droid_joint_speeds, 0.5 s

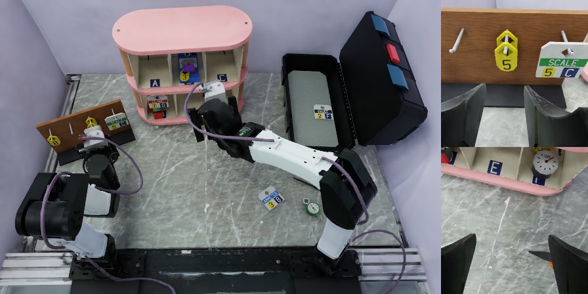R joints 48 100 76 -13 29 13, 377 9 184, 84 21 -50, 29 -95 9, 80. L joints -2 88 10 74 -26 0, 352 367 123, 91 40 -3, 40 -92 0, 41. Camera -185 13 961, 52 -3 -85, -2 -100 2

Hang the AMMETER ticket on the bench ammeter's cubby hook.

[-0.26, -0.08, -0.10, -0.92, -0.61, -0.31, 0.08, 0.00, 0.00, 0.00, 0.00, 0.00, 0.00, 0.52]
